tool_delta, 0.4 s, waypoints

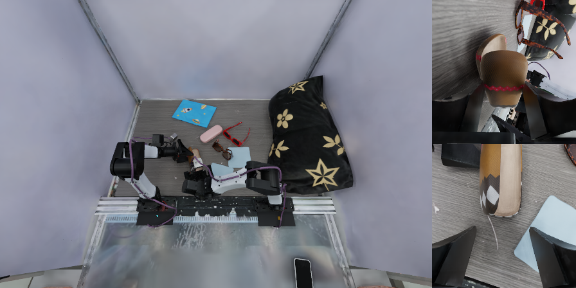R -103 911 327, -24 56 79, 95 0 30, 89. L -165 905 444, 86 43 26, 41 -90 12, 62. Camera 954, -1 87 50, 100 1 0

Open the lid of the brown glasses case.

R500500500502500500501 L500499501500500500486
